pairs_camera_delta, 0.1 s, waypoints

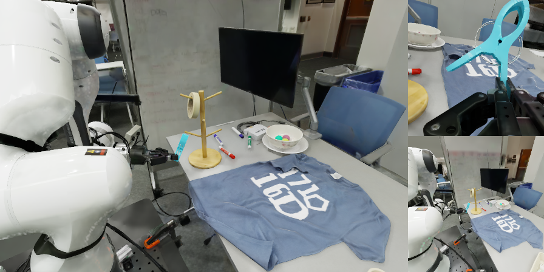R -111 80 830, 100 5 2, 1 28 -96, 6. Camera 637, -5 -87 -50

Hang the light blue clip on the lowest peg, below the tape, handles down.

position x=-27 y=-7 z=+56 rotation rx=-16.1 ry=-8.2 rz=-4.6 grip=-6
